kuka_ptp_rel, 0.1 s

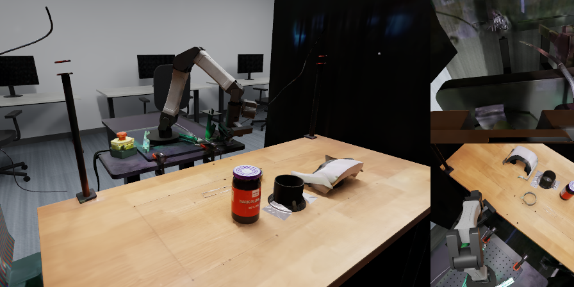R joints 48 108 67 -57 -10 52, 131 241 13, -22 1 -98, -7 -100 1, 23. Camera 1139 -394 400, -82 47 -33, 50 86 0

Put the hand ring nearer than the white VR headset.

PTP_REL {A1 -0.10, A2 -0.14, A3 0.45, A4 -0.64, A5 -0.17, A6 0.01}
GRIP(0.0)
